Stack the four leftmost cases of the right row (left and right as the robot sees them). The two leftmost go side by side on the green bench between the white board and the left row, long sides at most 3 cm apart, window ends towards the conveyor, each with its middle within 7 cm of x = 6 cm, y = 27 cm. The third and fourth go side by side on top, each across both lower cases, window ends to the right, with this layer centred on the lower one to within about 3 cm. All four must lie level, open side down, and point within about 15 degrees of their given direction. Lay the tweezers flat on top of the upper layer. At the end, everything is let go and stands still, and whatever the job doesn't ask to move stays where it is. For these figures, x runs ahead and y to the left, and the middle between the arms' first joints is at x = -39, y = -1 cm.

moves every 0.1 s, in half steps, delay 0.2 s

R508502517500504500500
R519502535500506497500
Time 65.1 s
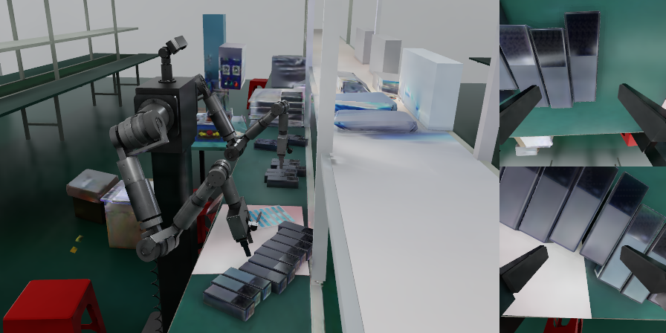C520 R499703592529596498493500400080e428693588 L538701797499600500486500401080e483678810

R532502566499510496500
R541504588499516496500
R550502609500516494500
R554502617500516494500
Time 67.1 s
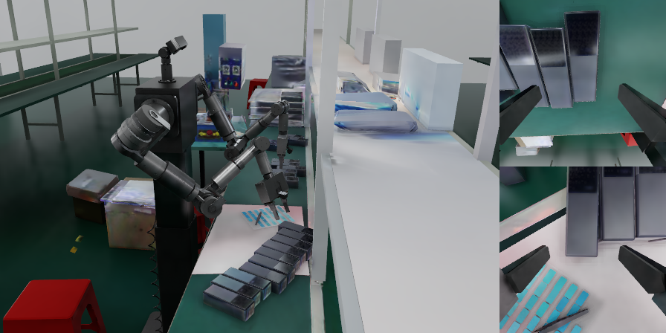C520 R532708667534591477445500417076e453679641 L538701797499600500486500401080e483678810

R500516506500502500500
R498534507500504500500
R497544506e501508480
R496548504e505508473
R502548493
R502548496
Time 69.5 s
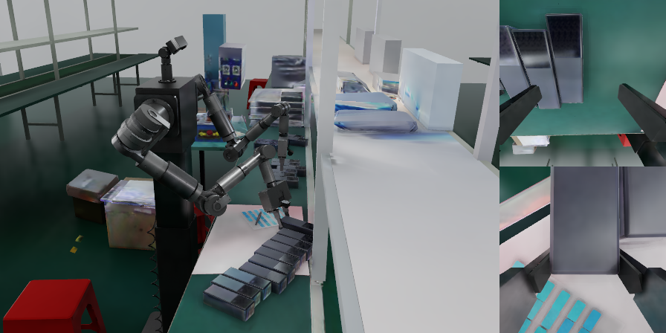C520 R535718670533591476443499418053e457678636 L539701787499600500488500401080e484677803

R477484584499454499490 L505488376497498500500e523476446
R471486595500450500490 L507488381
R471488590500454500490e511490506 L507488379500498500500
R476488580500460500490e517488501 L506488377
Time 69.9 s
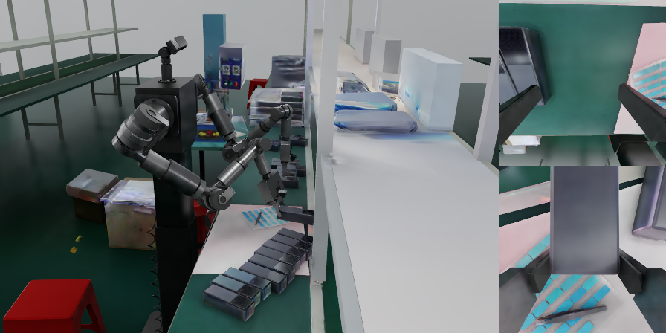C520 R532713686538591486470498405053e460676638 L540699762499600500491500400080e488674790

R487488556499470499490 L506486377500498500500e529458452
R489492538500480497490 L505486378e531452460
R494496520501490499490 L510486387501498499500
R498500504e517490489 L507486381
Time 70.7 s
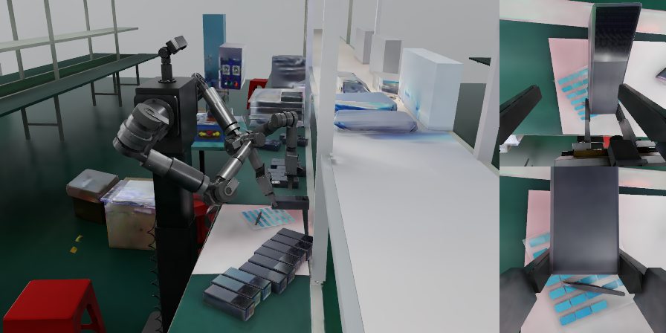C520 R527711703541591499500500400053e464673638 L542696711499600499497499400080e496656765

L498550483e508498512
Re517490492 L497554497e513504526
Re519488491 L504550510
R504498496 L501542507
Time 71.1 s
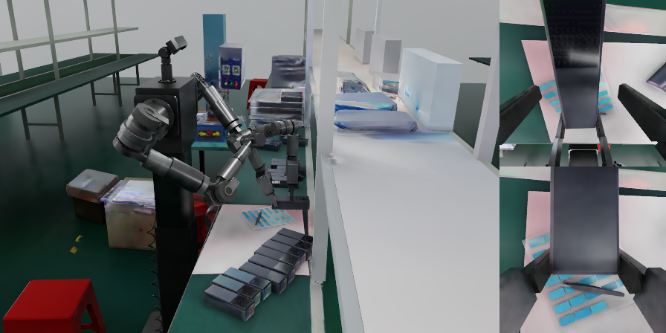C520 R527711703541591500499500400053e464673637 L543703702500600498497498400080e499651764

L499524501
L499508501e508492509
Le511492509
L504498504
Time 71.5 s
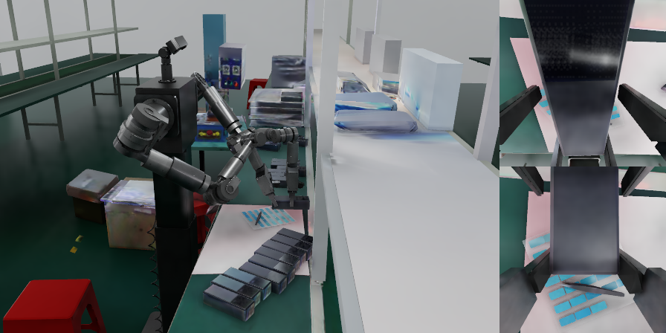C520 R527711703541591499499499400053e466672636 L543710703500600499497499400080e499653766

hold
hold
hold
hold
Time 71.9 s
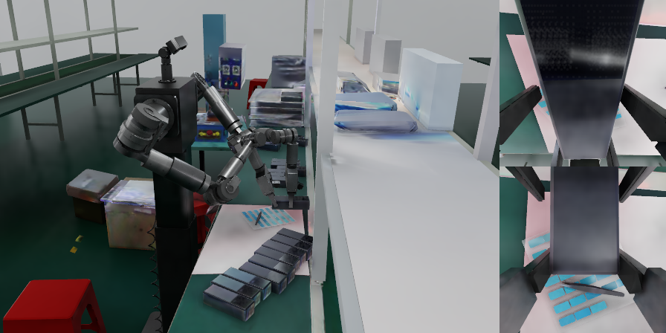C520 R527711703541591499499499400053e466672636 L543711703500600499497499400080e500652767

L500500497500498500482
L500500494500498500482
L500500497500500500472
L499500499500500500476e508492506
L500500500500500500488e508492506
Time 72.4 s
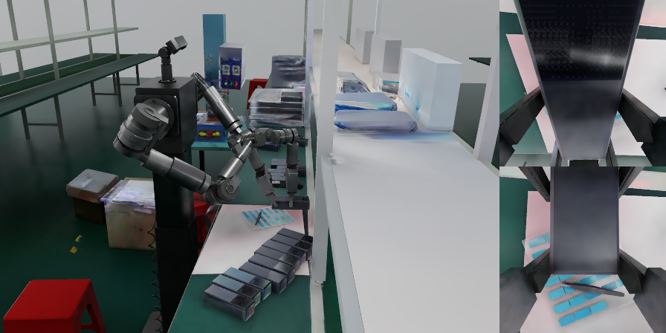C520 R527711703541591499500500400053e466672636 L543711703500600499497499400059e500652767

L504498502500500500488
L500500500500500500488
R499500501499500501520
R496500501500500500520
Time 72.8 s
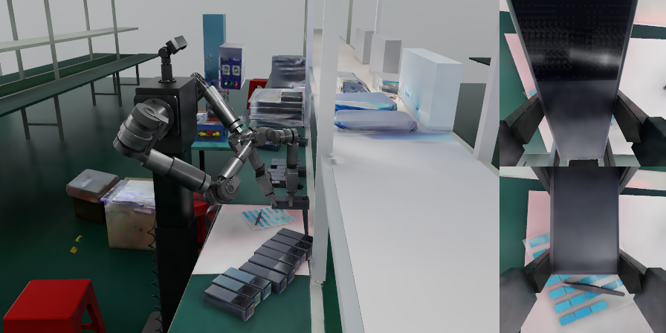C520 R527711703541591500500500400053e466672636 L543711703499600499497499400053e500651768

R482498501500500500507
R465500500e497506494
R451500491500502500500 Le511488509
R444498478 Le512486508
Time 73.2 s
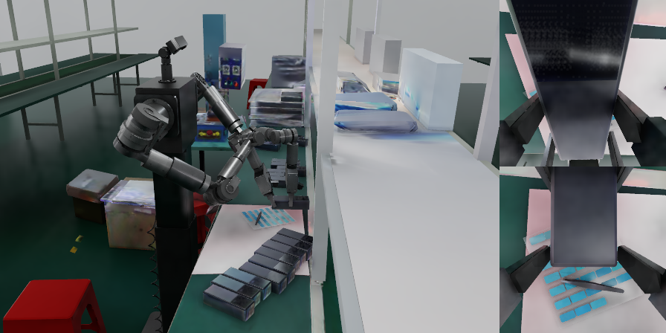C520 R524710703541591499499500400073e466673635 L543711703499600500497500400053e501651768

R465498439500510500500 L506498521
R492494401500518500500 L503500535
R513494384500520500500 L499502566
R520494383500522500500 L498504592
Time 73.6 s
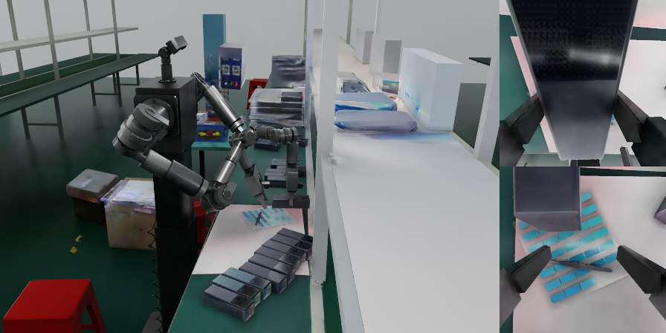C520 R516709694541591497494499400073e463676629 L543710705500600500497500400053e502651772

R533496385499536501500 L495506609501502501490
R542498387499548501500 L489506617
R545496404500546500500 L486508620500504500490
R546498411500540500500 L481508621500506500490
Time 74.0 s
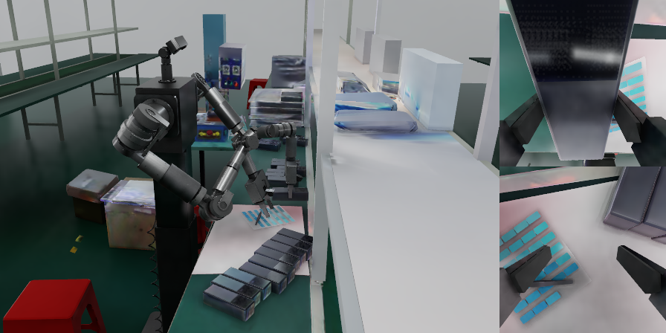C520 R521707670539591488472499404073e464679617 L543709725501600500496500400053e502658788

R534500436500528500500 L480508622501506501490e471536598
R521498456500520500500 L479506621e467532594
R509500478500510500500 L476506607500504503490
R503500494 L481506600
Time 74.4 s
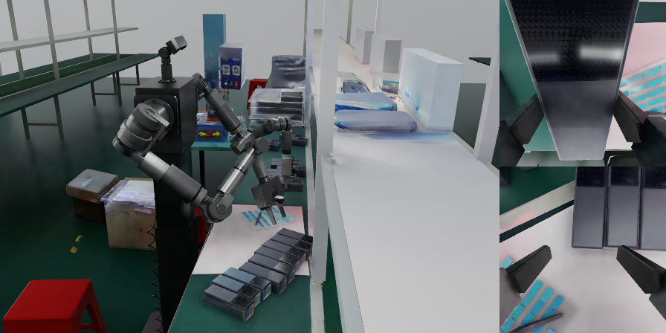C520 R529707654535591478448500415073e465678613 L540709750501600500492500400053e498665808

L484506574499504501490
L487504550
L492502524
L494502503
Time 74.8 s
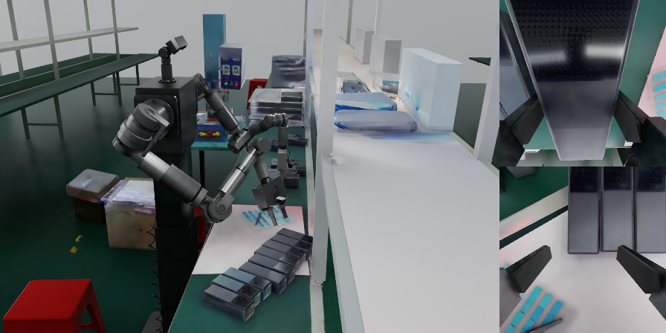C520 R529707652535591477445500416073e466677612 L538710769501600500489500401053e493667824

L494502497
L493502495
L493500495
hold
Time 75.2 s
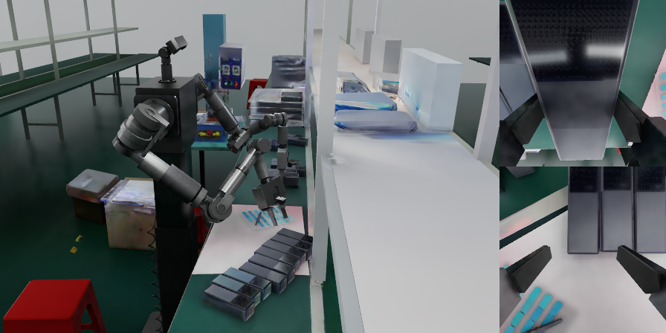C520 R529707652535591477445500416073e466677612 L537710771501600500489500401053e492668826

hold
hold
hold
R493514507 L500520500
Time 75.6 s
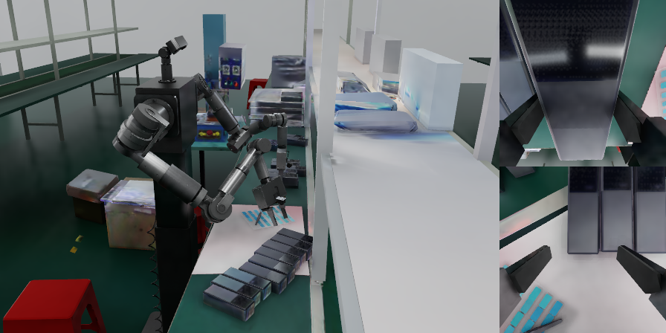C520 R529707652535591477445500416073e465678612 L536711771500600499489499401053e491668827

R485530514 L500540500
R481544515 L497548503
R481550515500502503500 L497552500
R488552508 L496540501
R494550503 L496528501
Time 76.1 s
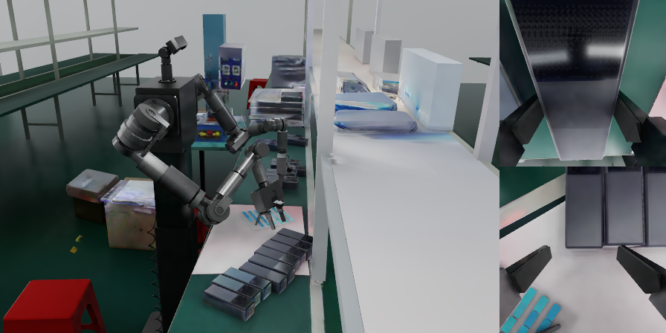C520 R527713654534591476444500417073e462680612 L537718770500600499489499401053e489669827

R503538494 L499514501501500501514
R510528488 L499504501501500501511
R518514484
R522504482
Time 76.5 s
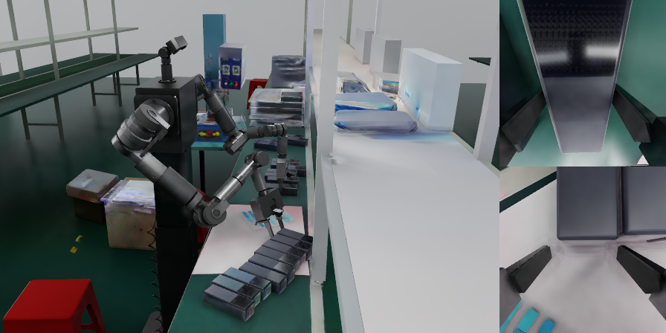C520 R527722654534591477444500417073e459682613 L536723770500600499489499401063e488671828

R522500482
R525498483
R515500489500500500468
R504500496500500500468
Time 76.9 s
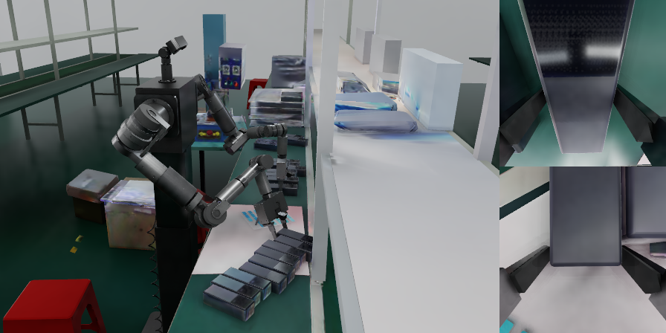C520 R531724651533591476444499417073e460682611 L536723770500600499489499401064e488671828

R500500500500500500488
R500500500500500500489
R500500500500500500488
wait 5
R501486507 L500480500
R505472514 L500462500
R510462529500498500490 L503440489
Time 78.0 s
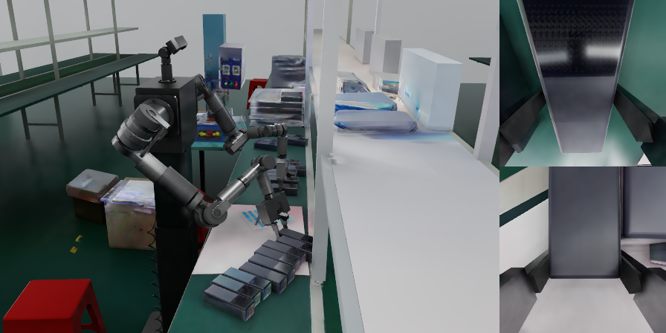C520 R533723650533591476443499418053e462680611 L535723771498600500488500401064e489670827

R510456540500496500490 L505422479
R502466567501482499490 L511436435499498499500
R494478588500470497490 L515456399499496499500
R485486601499466499490 L514464380499498499506
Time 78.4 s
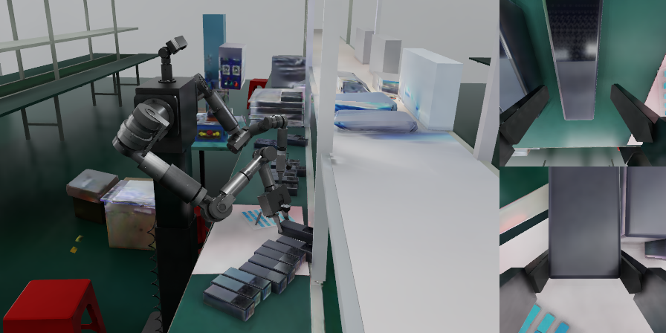C520 R534716656534591477446499416053e465678616 L536711767498600500489500401064e493667822

R483488611500464500490 L516466376499498499506e527480385
R483488614501462501490 L515466375499496499505e521474382
R482488613500462500490 L510468373
R483488603501466499490 L512466374499498499505
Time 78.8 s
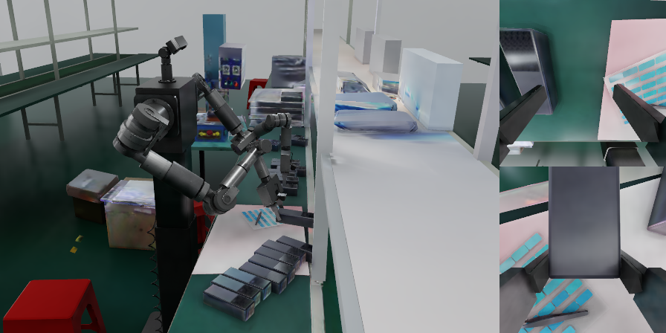C520 R532713678539591487470499405053e466675624 L539704744499600500493500400071e500663801

R485490593501470499490 L512466377499496499500
R488492566500478500490 L510470381500496500500
R491494546500484500490 L510474387
R498498521500494500490 L504504419e508454447
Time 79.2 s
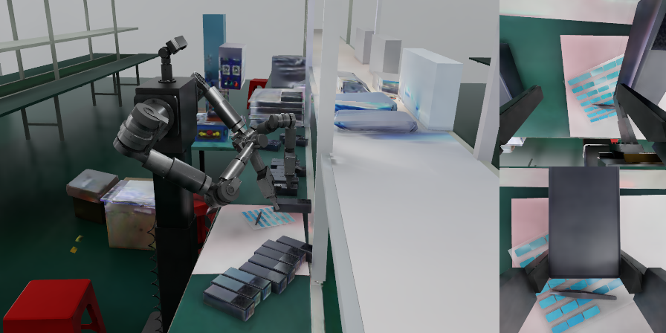C520 R529711698541591497494499400053e467672633 L542698718499600500496500400077e503654780

R497500506 L499534449e502480476
R499500501 L503550483
L500552497
L497548503
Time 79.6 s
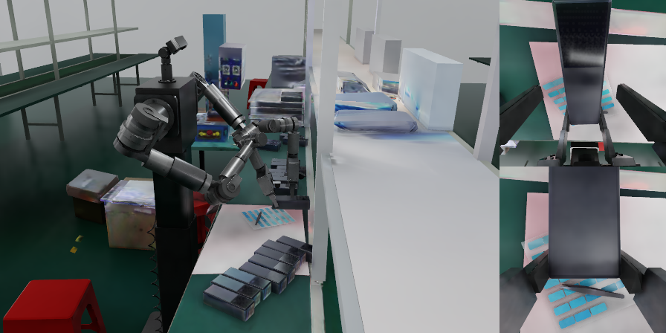C520 R528711702541591499499500400053e467671635 L544700703500600500497500400077e504645769

L497544503
L499526501
L499506501
hold
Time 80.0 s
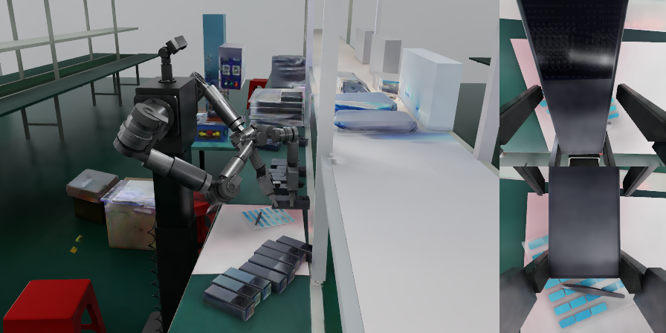C520 R528711703541591499499500400053e467671635 L543710703500600500497500400077e503649769

hold
L500500500500498500486
L500500497500498500485
L500500497500500500473
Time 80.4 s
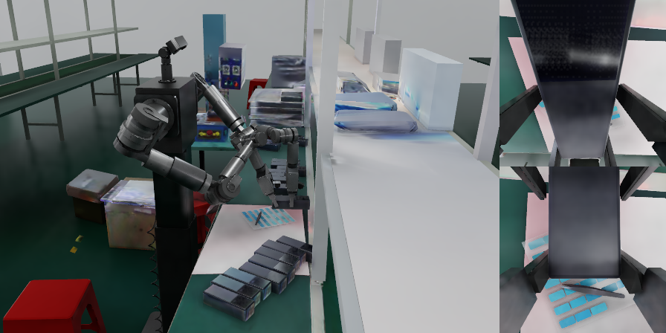C520 R528711703541591499499500400053e467671635 L543710703500600500497500400072e503649769

L500500500500500500477
L500500500500500500488
L500500500500500500488
L500500500500500500488
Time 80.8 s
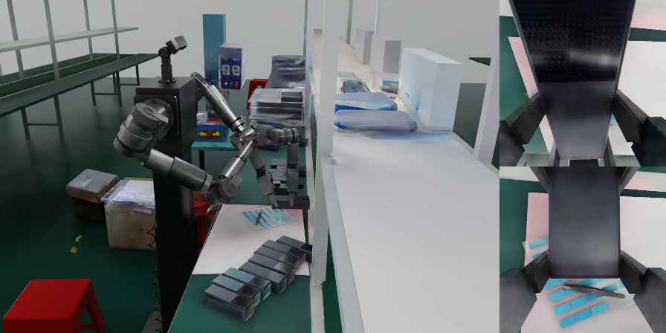C520 R528711703541591499499500400053e467671635 L543710703500600500497500400053e503649769

R500498500500500500520
R497500500500500500520
R482500501500500500507
R465500500
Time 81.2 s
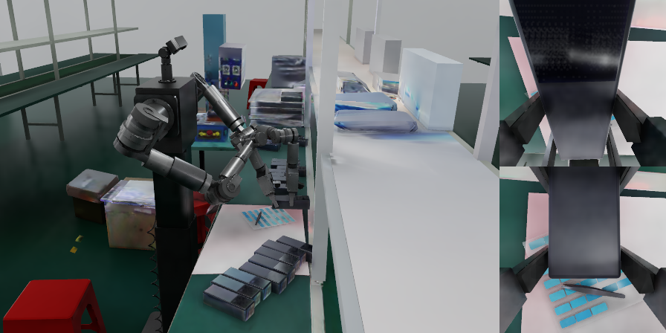C520 R528711703541591499499500400069e467671635 L543710703500600500497500400053e503649769

R448500491
R437500482500502500500
R463496439500510500500 L501500516
R491492402500516500500e504518431 L502500531
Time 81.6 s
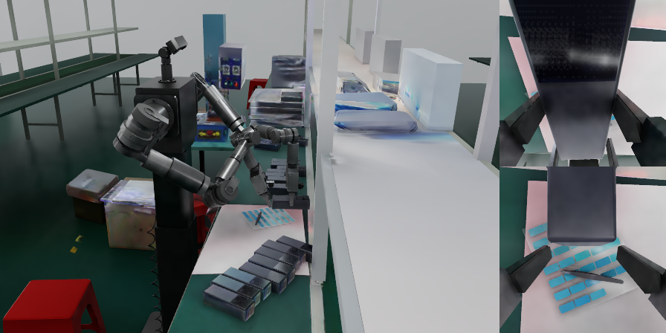C520 R519710702541591499498500400072e465674633 L543710703500600500497500400053e503649769

R509494383500518500500e507514417 L501502559
R517494378499518499500 L498502581
R524496379499522499488 L492506600500502500490
R528498381500524500488 L486506611500504500490
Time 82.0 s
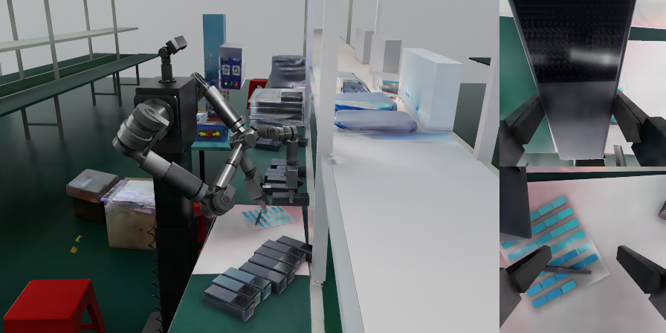C520 R517708682541591494488499401072e464678621 L543709711500600500496500400053e503653777

R533498382500524500486 L480506614500506500490
R537500381500522500489 L473504612500506500490
R537500381499522501486 L474504601500506500490e467542577
R536500380499524501488e489502444 L477504593e466538567
